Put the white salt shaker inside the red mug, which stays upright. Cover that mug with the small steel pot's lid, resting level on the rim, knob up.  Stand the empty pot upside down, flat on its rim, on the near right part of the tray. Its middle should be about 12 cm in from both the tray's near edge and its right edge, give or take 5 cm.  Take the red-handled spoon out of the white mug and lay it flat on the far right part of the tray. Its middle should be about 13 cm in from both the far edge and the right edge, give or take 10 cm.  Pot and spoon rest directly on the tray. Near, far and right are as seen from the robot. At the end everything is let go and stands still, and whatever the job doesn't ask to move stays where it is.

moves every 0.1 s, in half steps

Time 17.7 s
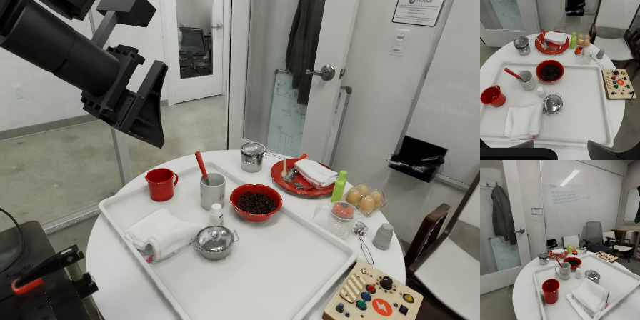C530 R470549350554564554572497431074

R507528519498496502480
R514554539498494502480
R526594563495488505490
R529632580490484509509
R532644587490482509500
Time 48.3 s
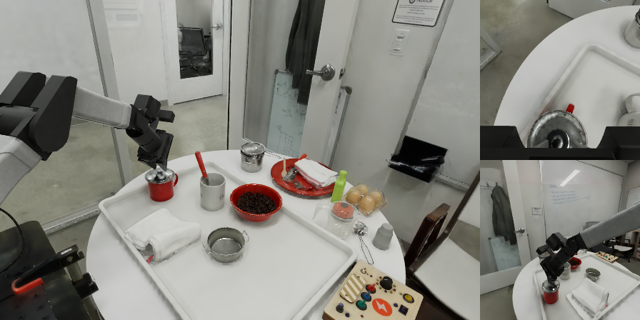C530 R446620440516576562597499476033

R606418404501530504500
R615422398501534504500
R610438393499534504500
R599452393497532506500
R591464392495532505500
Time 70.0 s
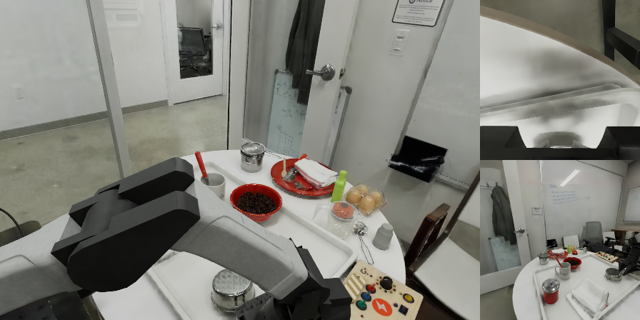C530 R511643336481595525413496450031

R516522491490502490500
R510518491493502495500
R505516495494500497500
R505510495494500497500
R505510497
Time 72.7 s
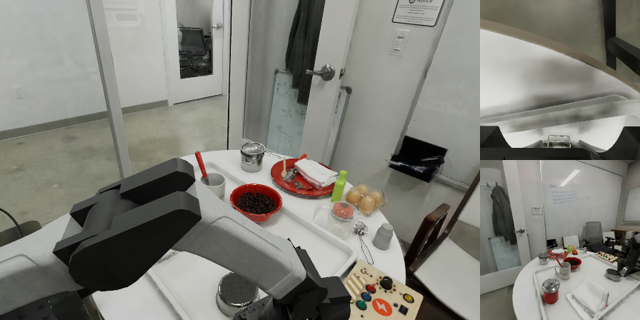C530 R513645335485597521413498451048

hold
hold
hold
hold
R500468500
R500440500
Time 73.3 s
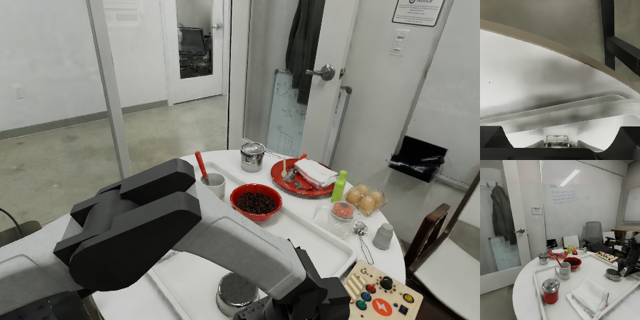C530 R512645334484596521413496451046

R501410506501496496500
R506382513502494488500
R499376542499476467500
R485388566496460451500
R471418586492444438500
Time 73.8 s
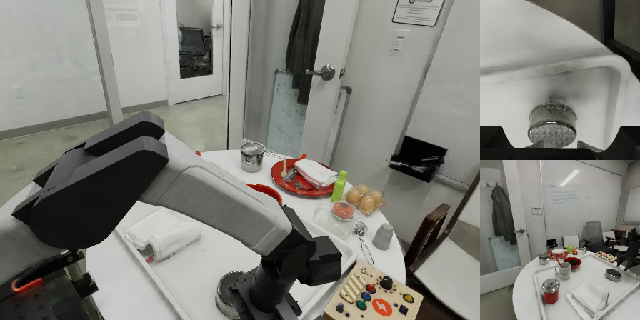C530 R507630341490598518419503441046

R474444595490438427500
R486456593491438421500
R500454585492438417500
R512446587494440414500
R515440590495440412500
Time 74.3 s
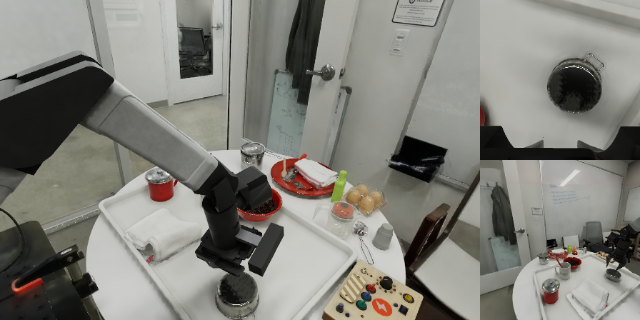C530 R495626360520597515457522413046

R513438593497440412500
R508438595496440414500
R504438594496440414500
R502436596496440414500
R502434598496440414500
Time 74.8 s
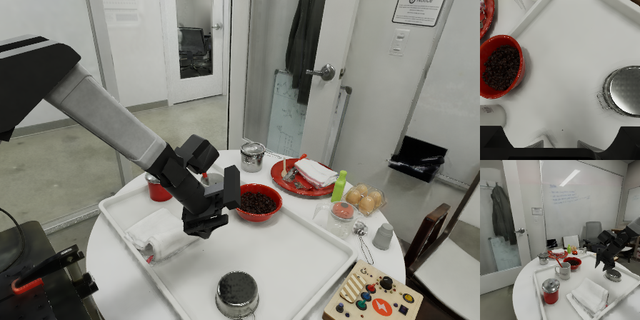C530 R487623379550582528509527404046

R501430600498440415500
R499428599498442415500
R495430599498442415500
R491436598498442416500
R486448597496442418500
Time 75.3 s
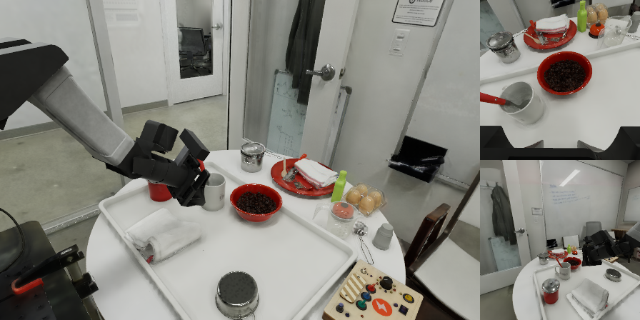C530 R481615401565555553557511419046

R481464590491442419500
R475472587489442421500
R473468589491442421500
R471458597493438420500
R473448599499442425500
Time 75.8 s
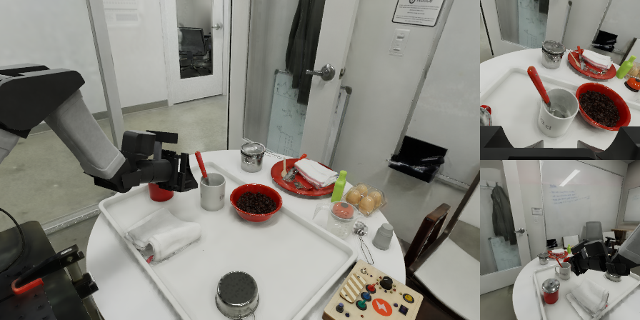C530 R473616416559537572581479445046

R474444595502446429500
R487448563502464450500
R498458534504478466500
R506466513503490480500
R509474508504496487500
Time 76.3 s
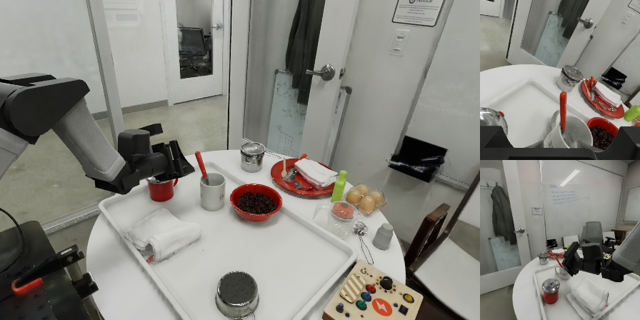C530 R469612428548524584583457465046

R510478504504498490500
R510480504505500493500
R508482503505500495500
R506486503
R504492501
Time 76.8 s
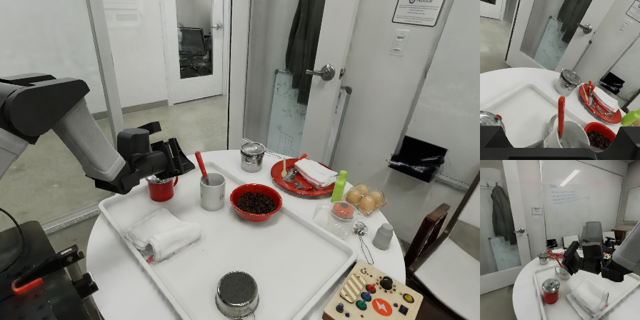C530 R469610428548521585582454465046

R504494501
R502496498
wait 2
R517506521504504499494
R531512544509506497494
R542522562511508498500
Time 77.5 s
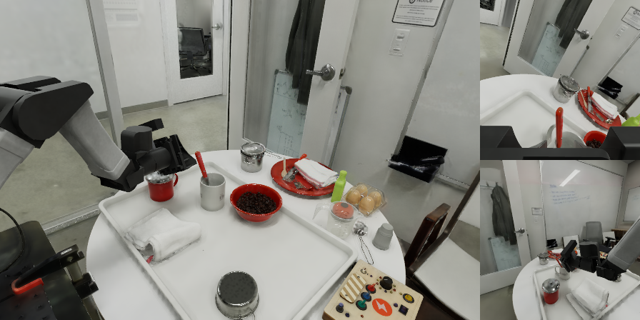C530 R471608434548515586581455463038

R543538556509508497500
R536542537504508501500
R529540521502508500500
R522532514500506502500
R520528514500506502500
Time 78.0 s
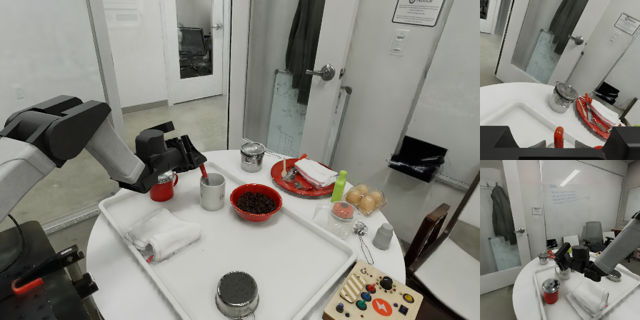C530 R477611443550508586579455458039

R515526507
R511530498495506503500
R506534491493504503500
R504536489493504505500
R504534489493504505500
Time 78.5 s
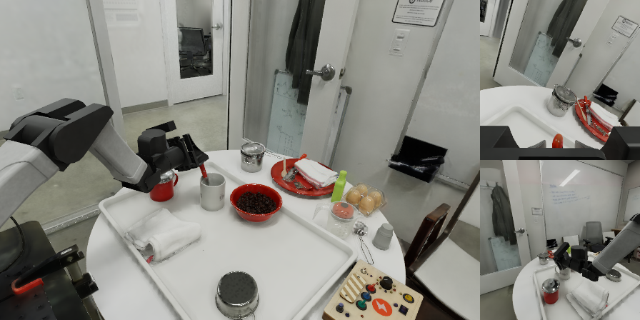C530 R478611445551506586578456457039

R504530490493504505500
R504528490493504503500
R503524492495502503500
R503514494
R500506498
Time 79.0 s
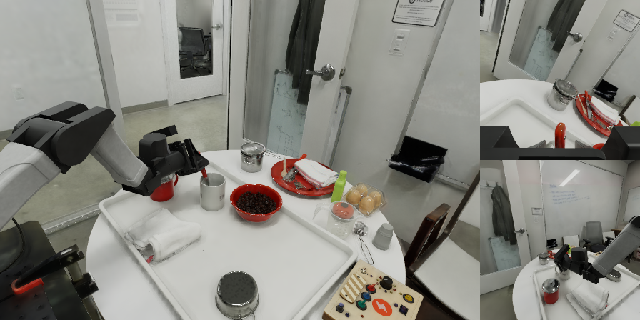C530 R479614444552509585578455457039

hold
hold
hold
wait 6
R498498502500500500460
R498498502500500500460
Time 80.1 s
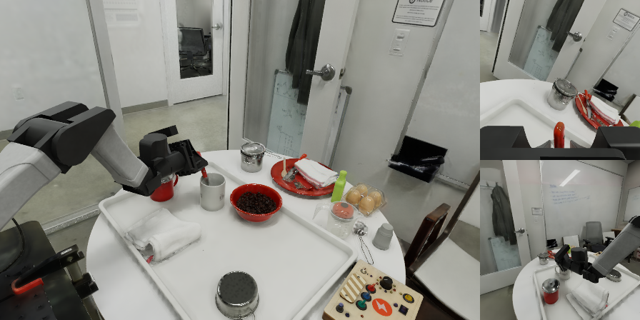C530 R479614443552509585578456456018

R500498500500500500474
R500498500500500500490
R500498500500500500490
R500498500500500500490
R495482507
R487464516
R486446520
R484426524
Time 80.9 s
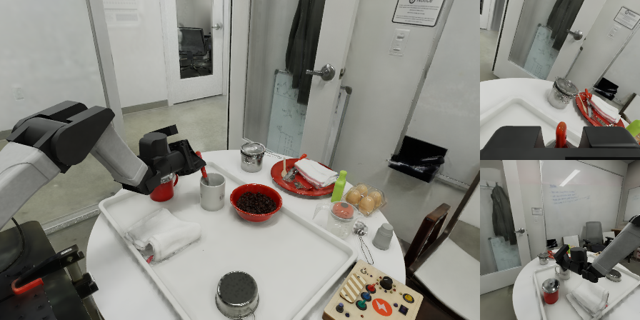C530 R478615444553512584578455457010

R486390524
R485356526507498497490
R487328526509498495490
R492316523511500496490
R504324511507498493490
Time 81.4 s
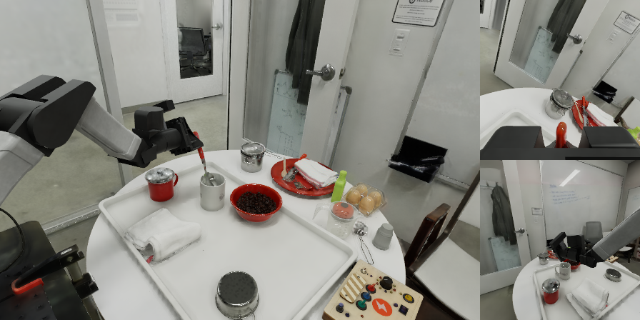C530 R476596447552513584579455458010

R510340500501496492490
R545392461481488481490
R579436430463478467490
R610480399450472457490
R627514384443470454490
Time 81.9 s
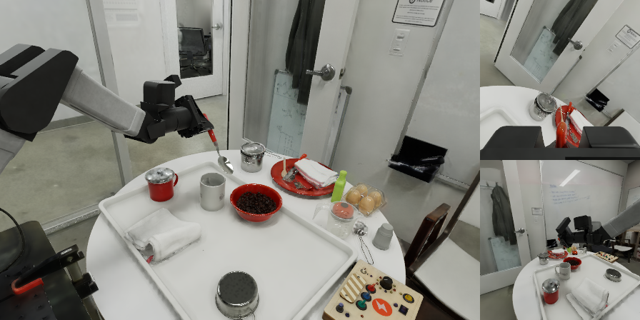C530 R489583437548519586575441471010

R616540388441466453490
R594544402443458452490
R575546415445454452490
R570548423449454453490
R569560429453454453490
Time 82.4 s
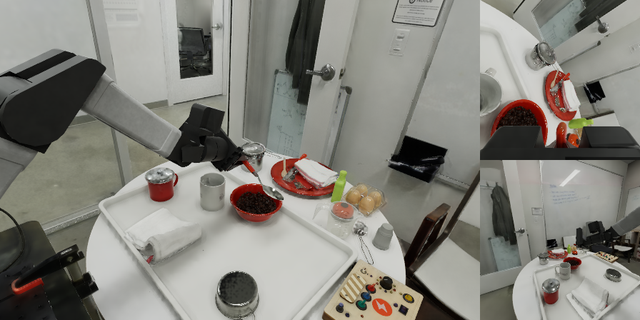C530 R511595416540539583560420508010

R574584425453458455490
R574614423450462459490
R572630423449464463490
R568622434455464464490
R568604447462464463490
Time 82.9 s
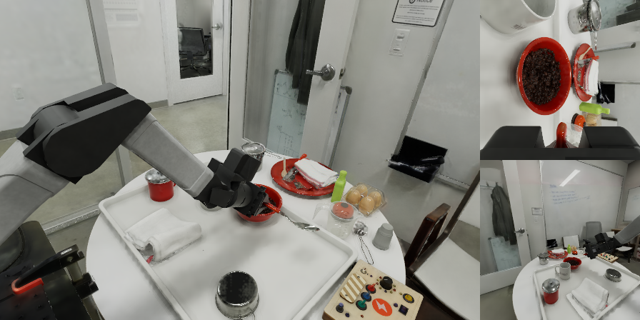C530 R526619398535557575541419542010

R553584473475470469490
R538574494484476475490
R518570513493482483490
R511568520498486486490
R508550522502490488490
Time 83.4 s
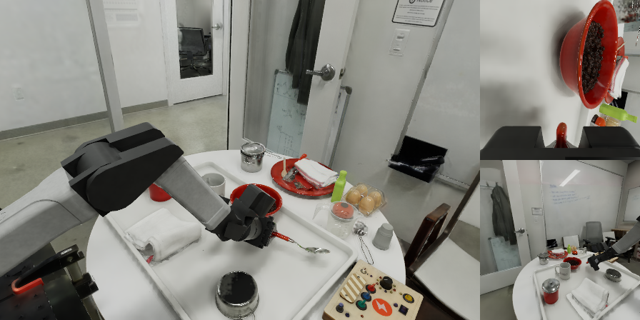C530 R531639393532563571531422555010

R508530522504492489490
R512510524506492487490
R516500527509494485490
R514490525509494485490
R508488522508494487490
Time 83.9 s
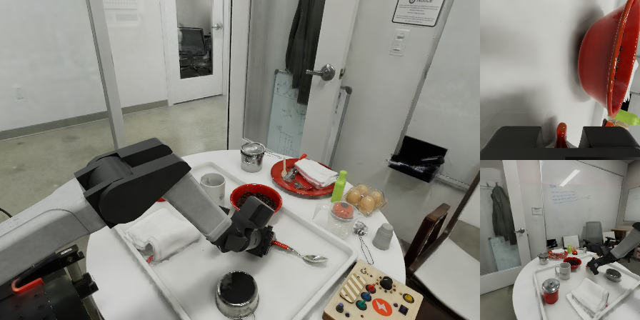C530 R532645394532563571530422555010

R505488519506494489490
R505488517506494491490
R503490517506494491490
R503490517506494491490
R503490517503494492490
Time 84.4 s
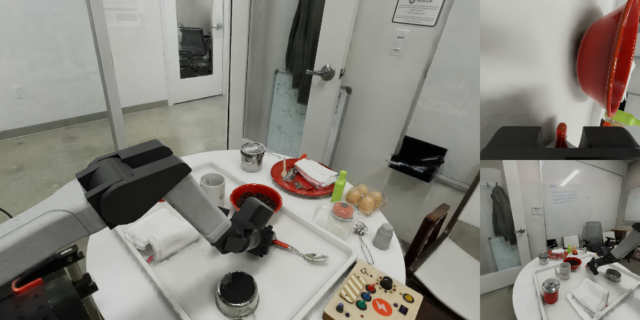C530 R532645395533561572528421554010

R502490513503496494490
R503490509
R501494504
hold
hold
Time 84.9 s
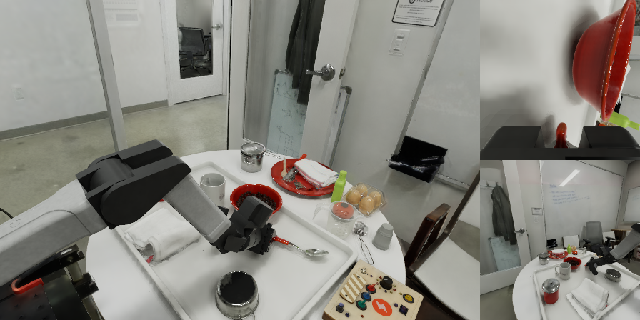C530 R532644396533559573525419554010

hold
R500500498500500500514
R500500498500500500514
R500500498500500500514
hold
R498502498
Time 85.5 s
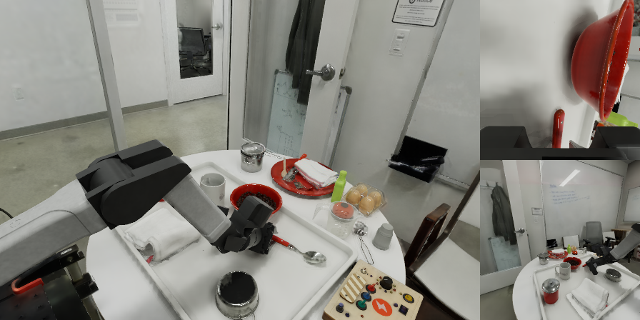C530 R533644396534559574524419553025

R498504498
R498502498
R492490485
R487476471
R483448467
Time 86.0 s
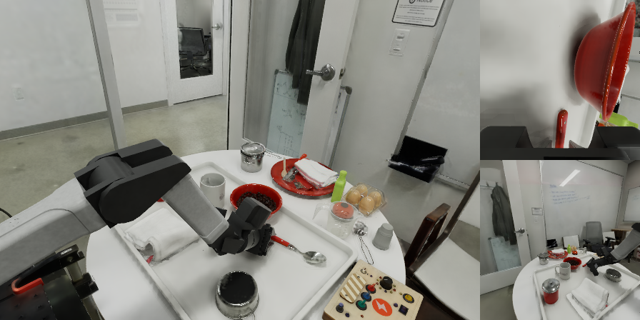C530 R530644395533559574524419554024

R483420469
R492384474502502500500
R499354480
R479344466512522510540
R456352450518540525540
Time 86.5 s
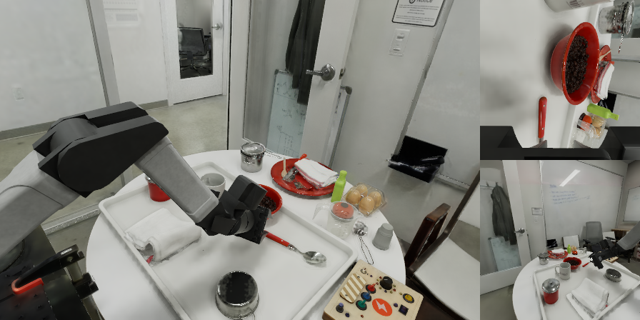C530 R525625390533559573528419552047

R427376429525562545537
R416390421531578558516
R406400423534586565500
R405402425537592569500
R406408419537596571500
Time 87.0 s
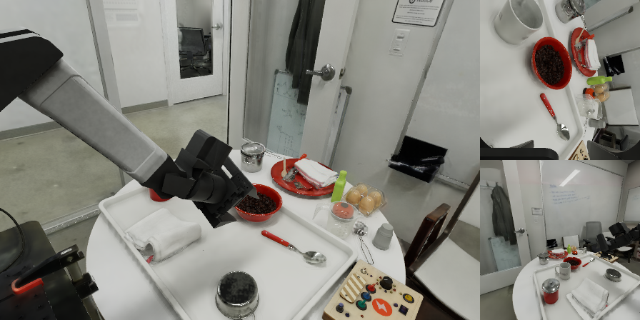C530 R509601377544559568569429516073

R404416411536598573500
R397428403534598577500
R389436402533598581500
R381440399533598583500
R372442395531598582500
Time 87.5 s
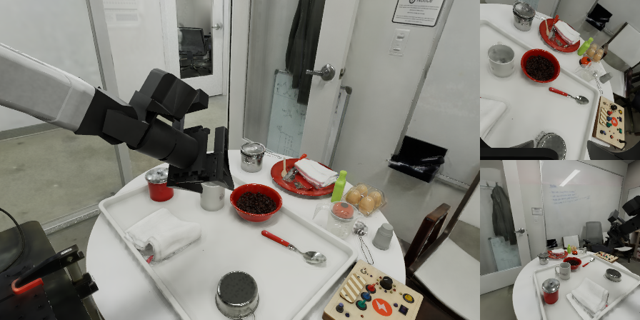C530 R493581363554563556584465458073

R377448402525588577500
R386452410523580569500
R419472438514556549500
R450490457507536532500
R472502473501522520500
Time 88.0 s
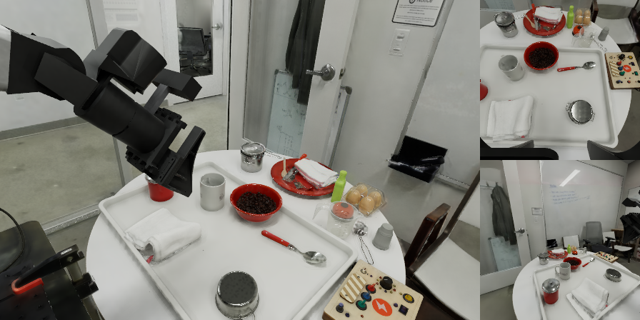C530 R478573352550573546570497429073

R483502481498514512500
R492496486499510506500
R496492489500508502500
R499490494
R501490496
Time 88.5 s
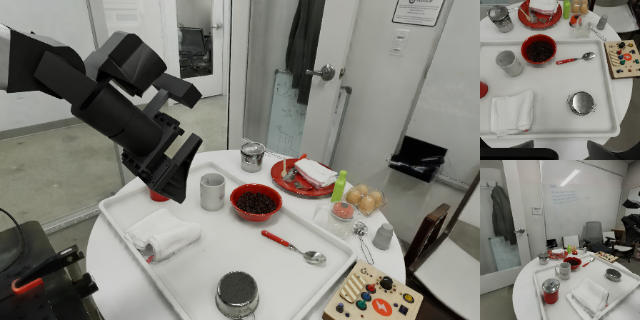C530 R477574350548576542567499426073

R500490498
R502492498
R500494500
hold
hold
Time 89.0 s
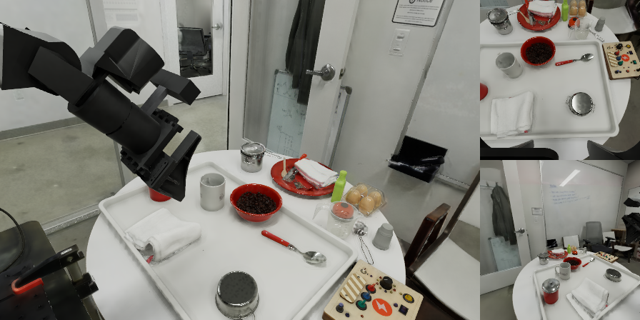C530 R477573350550576543566499425073

hold
hold
hold
hold
hold
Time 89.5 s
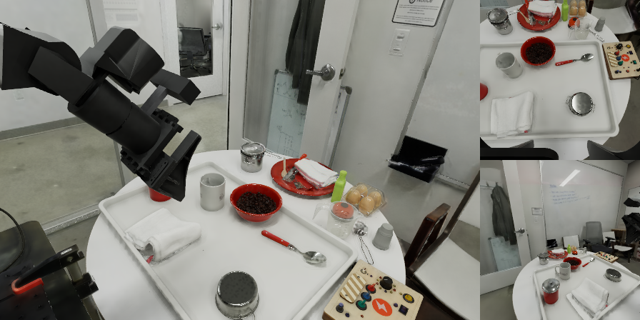C530 R477573350550576543566499425073

hold
hold
hold
hold
hold
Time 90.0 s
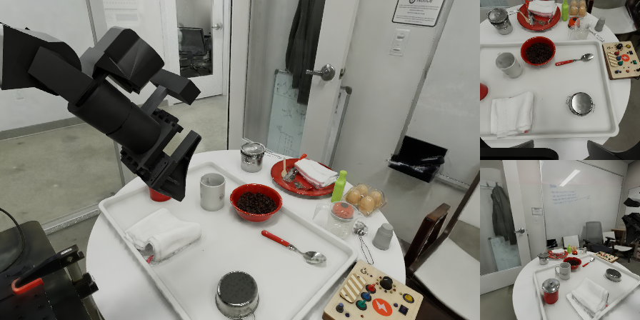C530 R477573350550576543566499425073

done
